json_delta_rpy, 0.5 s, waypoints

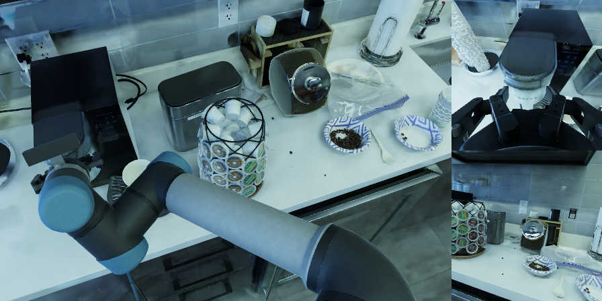R 439 655 315, 70 32 -64, 42 -91 -1, 64. Camera -23 344 982, 58 -4 -81, -6 -100 0

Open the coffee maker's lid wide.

{"arm": {"position": {"x": 11.4, "y": 4.0, "z": -4.0}, "rotation": {"roll": -0.1, "pitch": -0.2, "yaw": 0.0}}}
